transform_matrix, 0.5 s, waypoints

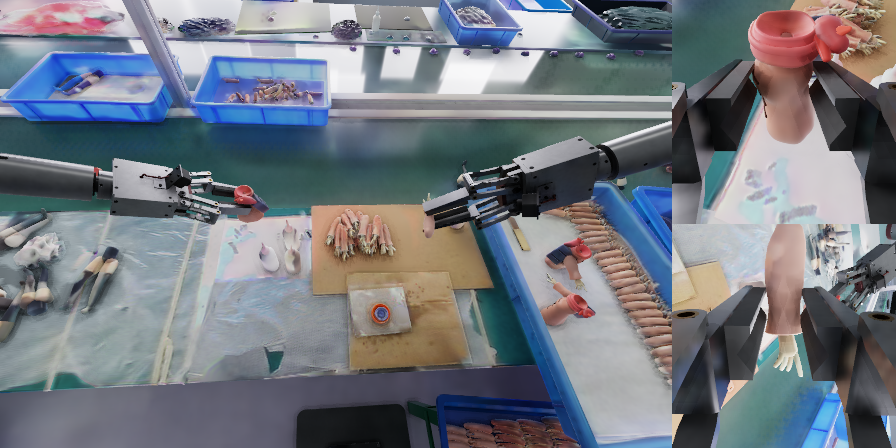R 437 -70 215, -4 88 -47, 27 46 85, 20. L 541 270 120, 28 -77 -58, -94 -35 0, 31. Camera 205 115 563, 53 -6 -85, -5 -100 4
right matrix: -0.962 0.269 -0.043 0.437 0.088 0.460 0.884 -0.070 0.257 0.846 -0.466 0.215; gripper: 0.020
left matrix: 0.199 -0.938 0.285 0.541 -0.542 -0.347 -0.765 0.270 0.816 -0.002 -0.578 0.120; gripper: 0.031

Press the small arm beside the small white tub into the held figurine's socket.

right matrix: -0.962 0.269 -0.046 0.437 0.087 0.462 0.883 -0.069 0.259 0.845 -0.468 0.214; gripper: 0.000
left matrix: -0.198 -0.979 0.053 0.434 -0.572 0.072 -0.817 0.011 0.796 -0.192 -0.574 0.196; gripper: 0.000
